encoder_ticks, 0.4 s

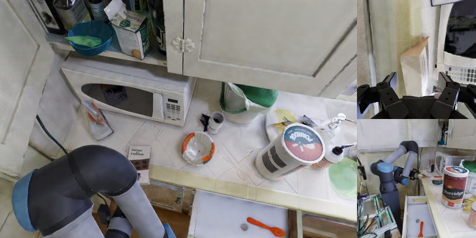R joints -162 -26 147 -274 -130 -72, 382 95 21, 84 -41 -35, 31 -15 94, 70. Camera 145 3 883, 46 -13 -88, -26 -97 0
200,1748,3724,-1069,568,1230,70

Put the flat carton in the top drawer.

188,1751,3715,-1070,574,1222,28
